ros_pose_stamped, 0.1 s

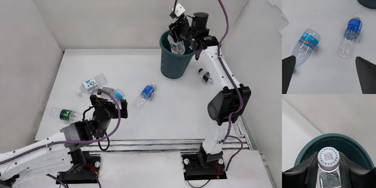R 570 -168 347, 83 49 -25, 55 -75 37, 29. L 233 116 226, 94 -24 -26, -22 -97 8, 94. Camera -108 11 854, 52 -2 -86, -2 -100 1
right_pose: {position: {x: 0.5696, y: -0.1675, z: 0.3467}, orientation: {x: -0.708, y: -0.353, z: -0.610, w: 0.041}}
right_gripper: {position: 0.0290}
left_pose: {position: {x: 0.2329, y: 0.1157, z: 0.2258}, orientation: {x: 0.791, y: -0.064, z: 0.601, w: 0.101}}
left_gripper: {position: 0.0940}

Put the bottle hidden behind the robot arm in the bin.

right_pose: {position: {x: 0.5958, y: -0.1750, z: 0.3295}, orientation: {x: -0.727, y: -0.295, z: -0.616, w: 0.071}}
right_gripper: {position: 0.0000}
